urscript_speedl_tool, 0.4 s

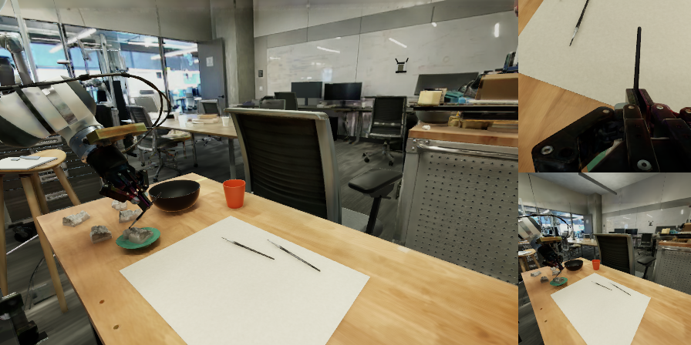R -284 262 571, 65 72 -25, -36 0 -93, 4. Camera 387, -1 31 95, 100 2 0

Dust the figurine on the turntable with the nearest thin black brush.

speedl(in_tool([0.020, 0.004, 0.022, -0.04, 0.01, 0.04]), a=5)
rq_move(254)
